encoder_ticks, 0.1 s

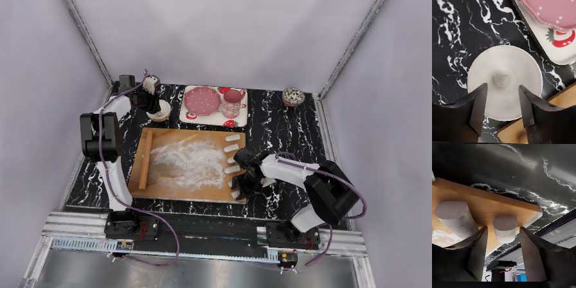R joints 43 89 45 -45 -8 110, 144 -94 30, -7 12 -99, -92 -39 2, 45. L joints 6 120 89 -17 30 27, 528 298 91, 63 -42 -65, -54 -84 3, 45. Camera -162 1 934, 51 0 -86, 4 -100 2
2535,3059,2557,1532,1960,3298,45,2116,3417,3061,1855,2384,2351,45

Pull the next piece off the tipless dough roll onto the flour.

2514,3035,2566,1503,1954,3270,45,2096,3309,2991,1841,2386,2345,45
